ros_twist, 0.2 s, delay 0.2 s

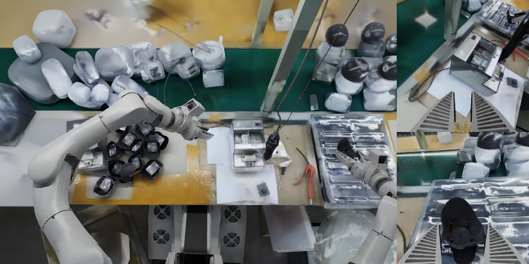R 516 -623 98, 73 9 -68, 6 -100 -6, 81. L 531 -26 212, 17 -56 -81, -82 -54 20, 29. Camera 73 -6 1263, 40 2 -92, 5 -100 0

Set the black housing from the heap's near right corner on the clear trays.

right_twist: {linear: {x: -0.056, y: -0.005, z: 0.049}, angular: {x: -0.01, y: -0.01, z: 0.00}}
right_gripper: {position: 0.097}
left_twist: {linear: {x: 0.000, y: 0.000, z: 0.000}, angular: {x: 0.00, y: 0.00, z: 0.00}}
left_gripper: {position: 0.031}
